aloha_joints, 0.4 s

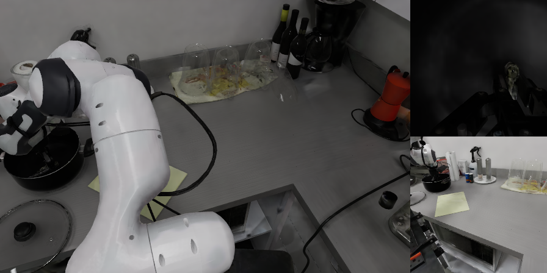R joints 20 57 31 -91 -40 136 -64, 468 493 21, 0 -1 -100, -73 -69 0, 19. Camera -176 -84 874, 69 2 -73, 3 -100 0
[0.342, 0.993, 0.539, -1.582, -0.696, 2.376, -1.123, 0.22]

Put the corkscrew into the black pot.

[0.348, 0.993, 0.531, -1.580, -0.696, 2.387, -1.123, 0.00]
